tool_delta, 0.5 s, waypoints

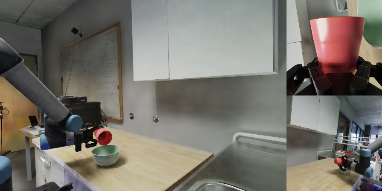R -248 249 943, 83 2 55, -8 99 9, 63. Camera 386, 0 4 100, 100 2 0

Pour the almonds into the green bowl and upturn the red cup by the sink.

R517495500500499533460
